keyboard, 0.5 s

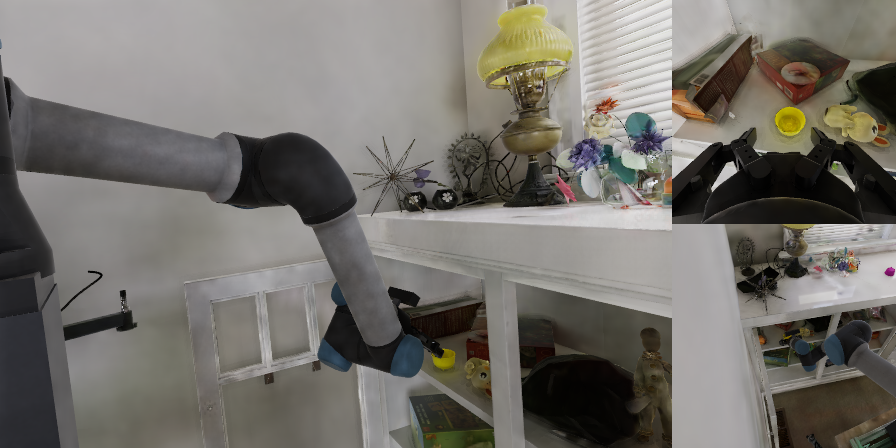R 194 394 970, 66 66 37, 49 0 -87, 85. Camera 451, -1 7 100, 100 8 0

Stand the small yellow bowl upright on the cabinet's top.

> d23 f14 w2 l1
